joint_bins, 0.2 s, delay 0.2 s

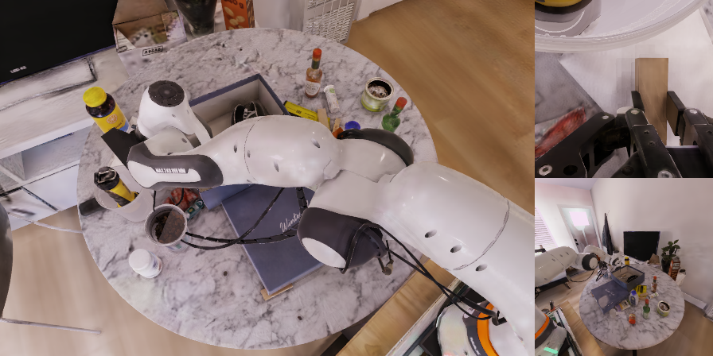R joints 16 78 1 -47 16 148 90, 822 277 47, 31 28 -91, 94 2 33, 26. Camera 240 320 884, 35 -28 -89, -65 -76 -1

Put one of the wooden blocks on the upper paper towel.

128 128 128 126 128 129 128 1
